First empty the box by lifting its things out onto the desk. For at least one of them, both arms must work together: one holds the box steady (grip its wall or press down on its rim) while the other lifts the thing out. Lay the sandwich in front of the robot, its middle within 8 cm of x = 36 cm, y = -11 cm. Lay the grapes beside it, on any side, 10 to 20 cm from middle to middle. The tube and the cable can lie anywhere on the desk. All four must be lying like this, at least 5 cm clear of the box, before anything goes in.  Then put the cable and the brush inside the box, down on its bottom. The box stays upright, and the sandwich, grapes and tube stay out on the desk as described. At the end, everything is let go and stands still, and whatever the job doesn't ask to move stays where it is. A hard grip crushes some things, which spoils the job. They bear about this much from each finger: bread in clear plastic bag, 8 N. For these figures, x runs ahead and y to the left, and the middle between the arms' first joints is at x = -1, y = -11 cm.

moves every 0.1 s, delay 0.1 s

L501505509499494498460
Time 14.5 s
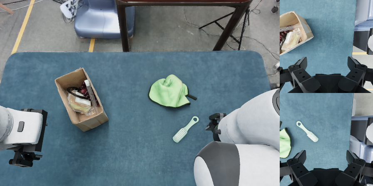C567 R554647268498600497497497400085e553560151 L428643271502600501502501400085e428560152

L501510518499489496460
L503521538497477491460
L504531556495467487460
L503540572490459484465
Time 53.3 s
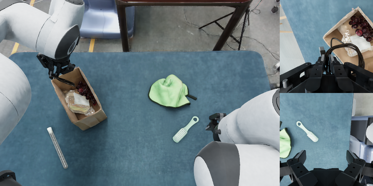C567 R554647268498600497497497400085e553560151 L418659336454586480588543480010e439567234

L513498496497502495490
L513498497497503495490
L512498497497503495490
L510497498497502496490
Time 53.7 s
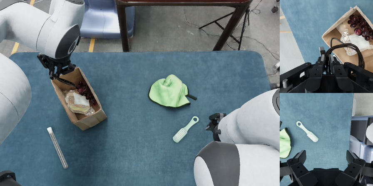C567 R554647268498600497497497400085e553560151 L419659335455587479588541479010e439567234

L506497499498501497490
L502497500
hold
hold
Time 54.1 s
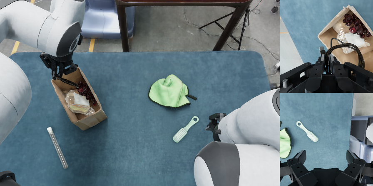C567 R554647268498600497497497400085e553560151 L421658335457588478589538476010e439567234

hold
hold
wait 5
L494499497497505496490
L488498495494510492490
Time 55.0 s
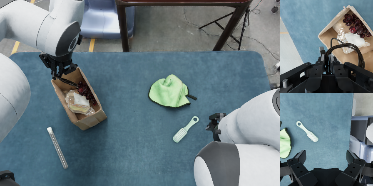C567 R554647268498600497497497400085e553560151 L421658335457588478589538476010e438567234

L476495491489521484490
L465491487485529477490
L457490484483537470490
L454490481483542466490
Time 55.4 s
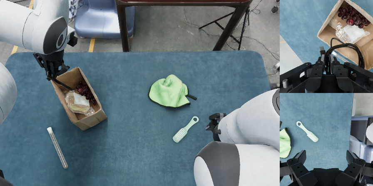C567 R554647268498600497497497400085e553560151 L414658333466591475587519454010e435566234

L457496481485545463490
L461503482487547462490
L467514485490548461490
L471523488493549461490
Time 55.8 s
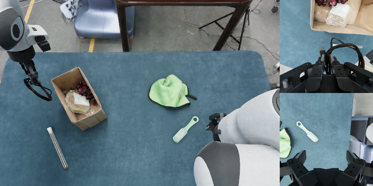C567 R554647268498600497497497400085e553560151 L399657327492595469552477418010e425566233

L474534492496548461490
L476543495498548460490
L476548497501547460490
L476550499504546459490
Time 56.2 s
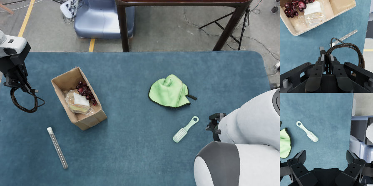C567 R554647268498600497497497400085e553560151 L391667322515592464495464407010e416570237

L477548500507543460490
L479545501508540461490
L484537503508532468490
L489530505508525474490
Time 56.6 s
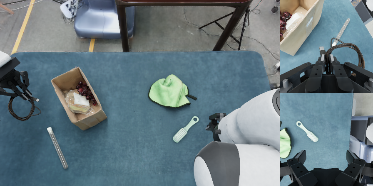C567 R554647268498600497497497400085e553560151 L384680319535584459447482417010e407578244

L492534507505516484490
L493539506503509491490
L495553505501505496490
L497565505501502498490
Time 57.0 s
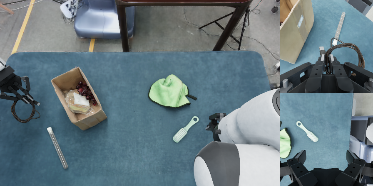C567 R554647268498600497497497400085e553560151 L383689319541580457434493425010e401587249

L497565506
L497560506
L496546506
L495533507
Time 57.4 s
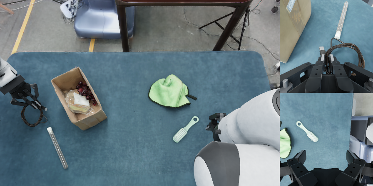C567 R554647268498600497497497400085e553560151 L383707319542579456434493425010e399593253

L495520508
L495511508503500501490
L495507507
L496506507
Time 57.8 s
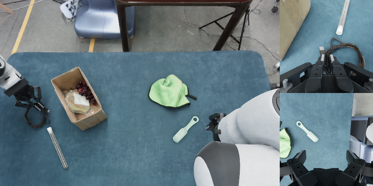C567 R554647268498600497497497400085e553560151 L383710319542580456434494425010e398596254

L496506506
L496507505
L497506503
L498505502
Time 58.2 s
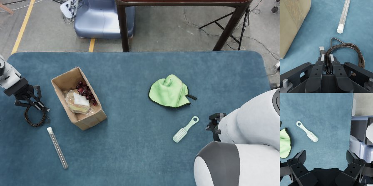C567 R554647268498600497497497400085e553560151 L382711320541581458434494425010e398597254

L499503501
hold
hold
hold
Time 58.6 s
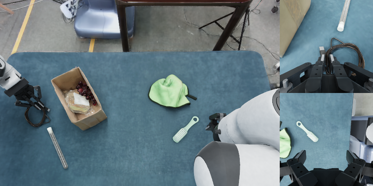C567 R554647268498600497497497400085e553560151 L382712321541581458434495425010e398597254

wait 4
L500500499499500501536
L500500499499500501536
L500500499499500501535
L500500499499500501525
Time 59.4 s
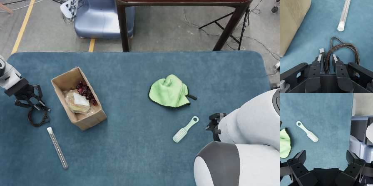C567 R554647268498600497497497400085e553560151 L382712321541581458434495425031e398597254

L500500499499500501516
L500500499499500501507
hold
hold
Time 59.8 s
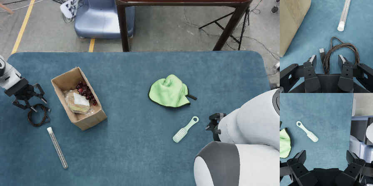C567 R554647268498600497497497400085e553560151 L382712321541581458434495425046e398597254

hold
hold
hold
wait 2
L497490501
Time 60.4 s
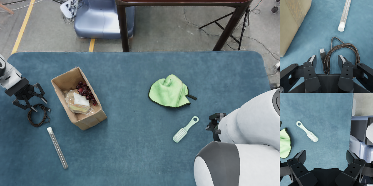C567 R554647268498600497497497400085e553560151 L382712321541581458434494425046e398597255

L495480503
L492462507
L489447509
L493437511502499501500
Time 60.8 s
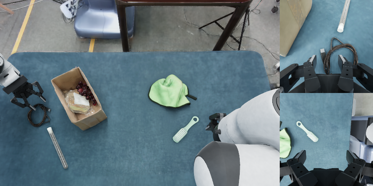C567 R554647268498600497497497400085e553560151 L381705323540581457434493425046e398596254

L499433511504498503500
L519434511509494508500
L538436511514491513500
L558437510518488516500
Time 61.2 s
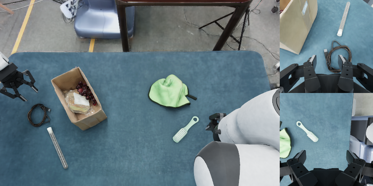C567 R554647268498600497497497400085e553560151 L381690328537585463437494423046e401589250

L571437506521487518500
L574444501522486517500
L571451496522485516500
L565475493522485514500
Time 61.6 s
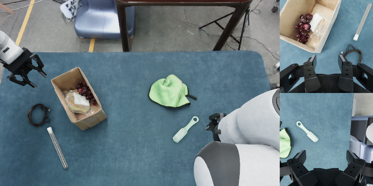C567 R554647268498600497497497400085e553560151 L399672337524596484447499415046e414571238

L559497493522485514500
L551517493520486512500
L545529494518488511500
L533527493514491508500
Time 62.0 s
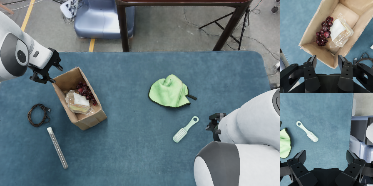C567 R554647268498600497497497400085e553560151 L418669340511599508458512410046e423561226

L522521493511493506500
L509509493507495503500
L500501494505497502500
L496496494504498501500
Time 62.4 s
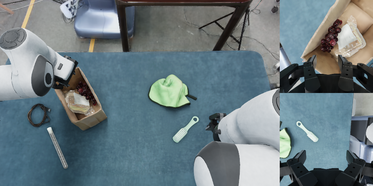C567 R554647268498600497497497400085e553560151 L427677340505598517463518409046e426560225

L495495494503498501500
L495496493
L495496493
L496497494
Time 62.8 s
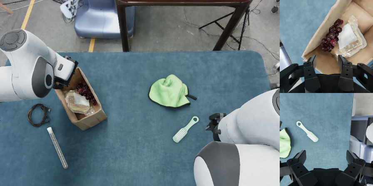C567 R554647268498600497497497400085e553560151 L427676340504598519464519409046e426560224

L496498495
L497499497
hold
hold
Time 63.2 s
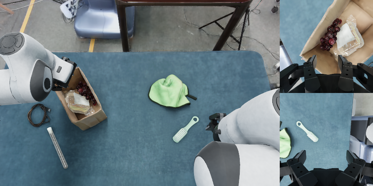C567 R554647268498600497497497400085e553560151 L426675338504598520465520409046e427559222

L500501502
L501501502
L501501502
L501501502
L501501502
L501501502
L501501502
L501501502
L502511506500501499500
L502522509
L503541514500502498500
L504556517
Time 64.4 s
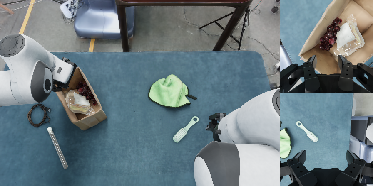C567 R554647268498600497497497400085e553560151 L426679339503598520465520409046e426561225

L505561518
L505560518
L504549517
L503537516
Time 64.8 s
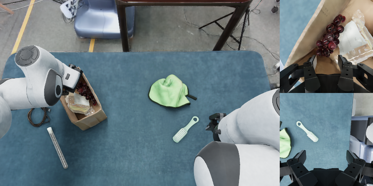C567 R554647268498600497497497400085e553560151 L427696341504598519465520408046e426567235

L502526514
L501519512
L501512510
L501507507
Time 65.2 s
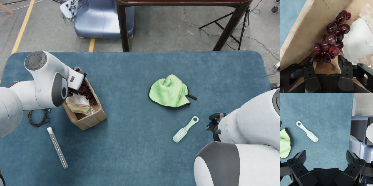C567 R554647268498600497497497400085e553560151 L427702343505598520465520408046e425571240

L500506506
L500505506
L500505506
L500505506
L500505505
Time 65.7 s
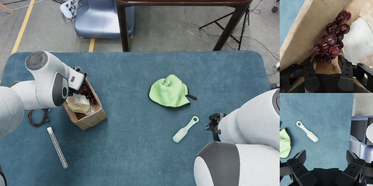C567 R554647268498600497497497400085e553560151 L427703344505598520464520409046e425571241

L500504504
L500503502
L500503500
hold
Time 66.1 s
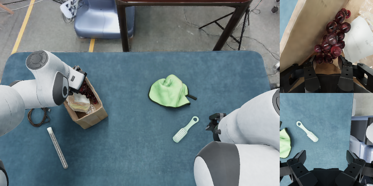C567 R554647268498600497497497400085e553560151 L427704345505598520463520409046e425572242

hold
hold
hold
hold
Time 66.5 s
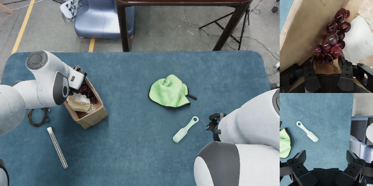C567 R554647268498600497497497400085e553560151 L427704345505598520463520409046e425573242

hold
L500498499500500500460
L500498499500500500460
L500499499499500500460
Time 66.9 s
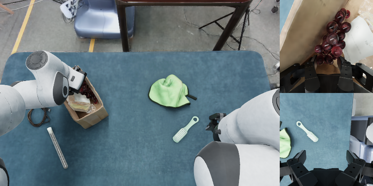C567 R554647268498600497497497400085e553560151 L427704345506598520464521409041e425573242

L501499499499500500460
L501499499499500500460
L501499499499500500460
hold
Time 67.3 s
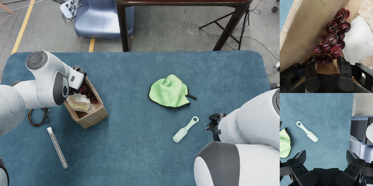C567 R554647268498600497497497400085e553560151 L427704345506598520464520409040e425573242

hold
hold
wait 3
L500489497
L500480496
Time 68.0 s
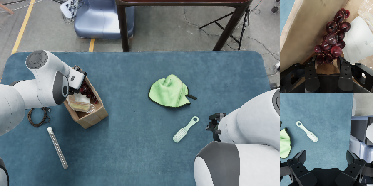C567 R554647268498600497497497400085e553560151 L427704345506598519463520409040e425572242

L499466493
L499453492
L498435489
L497423486
